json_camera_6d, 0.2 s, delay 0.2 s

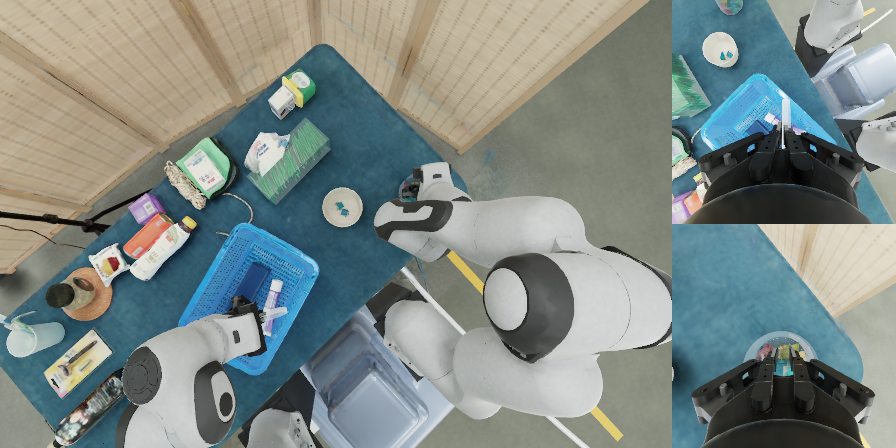R 247 -112 989, -2 -28 96, 99 -13 -2, 20. L -177 214 758, 26 3 97, 25 96 -10, 3. Camera 1016, 0 -10 -99
{"right": {"position": [0.247, -0.112, 0.989], "rotation": [-0.126, -0.951, -0.281, 0.992, -0.126, -0.015], "gripper": 0.020}, "left": {"position": [-0.177, 0.214, 0.758], "rotation": [0.934, -0.263, -0.241, 0.247, 0.964, -0.097], "gripper": 0.003}}

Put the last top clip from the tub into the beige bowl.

{"right": {"position": [0.248, -0.116, 0.989], "rotation": [-0.125, -0.952, -0.281, 0.992, -0.126, -0.014], "gripper": 0.020}, "left": {"position": [-0.177, 0.214, 0.758], "rotation": [0.934, -0.264, -0.241, 0.247, 0.964, -0.097], "gripper": 0.000}}
